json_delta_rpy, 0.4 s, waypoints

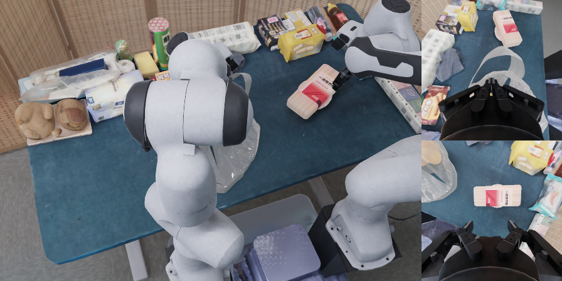R 364 -316 233, 12 7 -99, 51 -86 0, 85. L 459 29 178, 10 -48 -87, -96 -27 3, 1. Camera -339 299 1254, 50 -13 -86, -26 -97 0

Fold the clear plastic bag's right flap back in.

{"right": {"position": {"x": 0.0, "y": -0.1, "z": -0.1}, "rotation": {"roll": 0.0, "pitch": -0.1, "yaw": 0.0}}, "left": {"position": {"x": -22.8, "y": 46.3, "z": -26.1}, "rotation": {"roll": -18.3, "pitch": -4.5, "yaw": 0.5}, "grip": 0.00}}
